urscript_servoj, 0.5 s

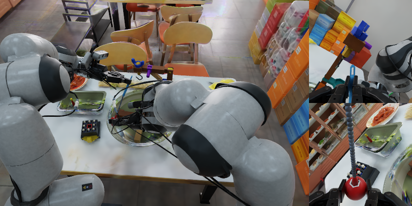R joints 64 22 -22 -130 134 132 -108, 416 239 135, 22 89 -40, 64 -44 -63, 40. L joints 19 22 -2 -110 -63 77 104, 523 169 302, -19 -97 -16, -84 7 54, 10. Camera -120 -2 952, 63 5 -78, 8 -100 0
servoj([1.1241, 0.3895, -0.3769, -2.2704, 2.3352, 2.2965, -1.8817]) # right
rq_move(140) # right
servoj([0.3308, 0.3863, -0.0433, -1.9119, -1.0941, 1.3521, 1.8143]) # left
rq_move(228) # left

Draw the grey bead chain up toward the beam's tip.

servoj([1.0848, 0.4107, -0.3935, -2.2212, 2.2369, 2.2765, -1.8218]) # right
rq_move(252) # right
servoj([0.3193, 0.4267, -0.0477, -1.8432, -1.1101, 1.3527, 1.7730]) # left
rq_move(255) # left
